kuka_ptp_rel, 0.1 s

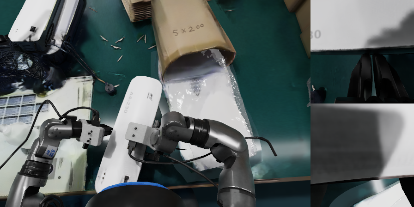R joints -75 -29 53 -10 107 86 -45, 228 -6 66, 18 22 -96, 94 -32 10, 76. L joints -32 63 -19 3 -14 -16 -70, 264 119 87, 10 -76 -64, -89 22 -40, 3. Camera 107 -12 678, 38 -2 -92, -5 -100 0

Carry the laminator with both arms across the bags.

R: PTP_REL {A1 -0.19, A2 -0.13, A3 0.70, A4 0.14, A5 0.24, A6 -0.36, A7 -0.16}
R: GRIP(76.8)
L: PTP_REL {A1 0.00, A2 -0.05, A3 -0.02, A4 0.00, A5 0.17, A6 0.05, A7 -0.05}
L: GRIP(2.7)
